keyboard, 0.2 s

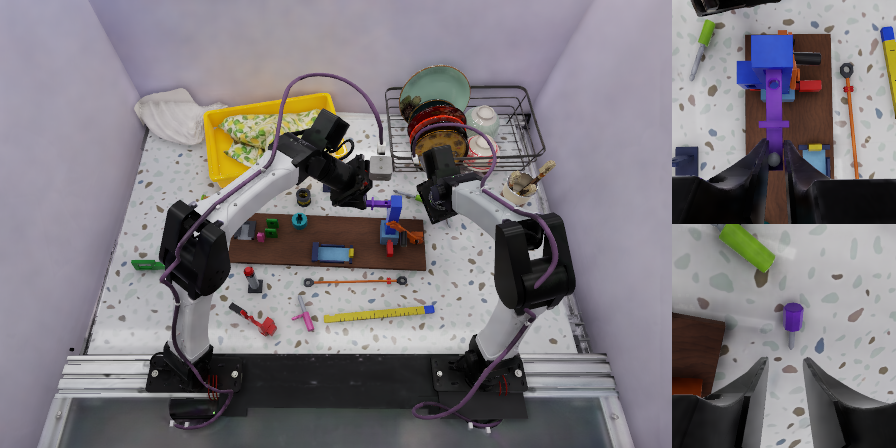R 275 910 537, 17 87 46, 91 -32 27, 28. L 66 791 498, 76 65 -3, -4 0 -100, 12. Camera 966, 0 87 49, 100 -1 0

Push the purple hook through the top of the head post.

L> d4 x12
